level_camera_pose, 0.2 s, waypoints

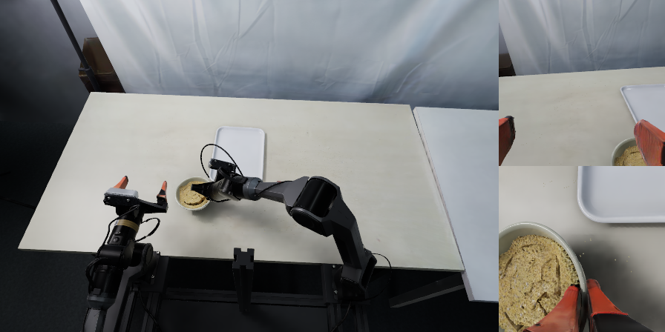R -116 881 448, -35 87 34, 93 37 1, 6. L -287 732 402, 8 18 98, 99 9 -10, 100. Camera 931, 1 85 53, 100 -1 0
R471720362465587534593537501006 L428683350508518598599509490100

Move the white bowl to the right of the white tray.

R471717362465587534593537501000
